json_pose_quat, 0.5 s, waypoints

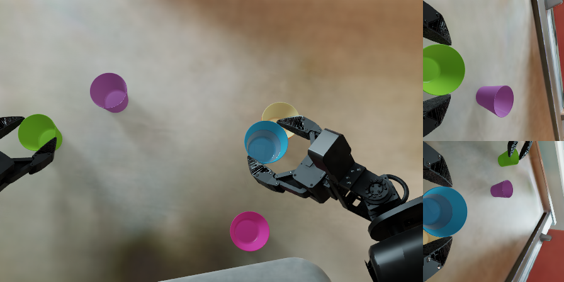R 361 -61 209, 45 65 -62, 82 -57 0, 78. L 367 392 83, 71 -35 -62, -44 -90 0, 77. Camera 186 16 1046, 19 2 -98, 9 -100 0
{"right": {"position": [0.361, -0.061, 0.209], "rotation": [0.202, -0.797, -0.417, -0.388], "gripper": 0.078}, "left": {"position": [0.367, 0.392, 0.083], "rotation": [0.099, 0.875, -0.203, 0.427], "gripper": 0.077}}

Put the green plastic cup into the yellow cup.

{"right": {"position": [0.410, -0.005, 0.211], "rotation": [0.228, -0.769, -0.465, -0.375], "gripper": 0.065}, "left": {"position": [0.369, 0.370, 0.125], "rotation": [0.107, 0.872, -0.221, 0.424], "gripper": 0.065}}
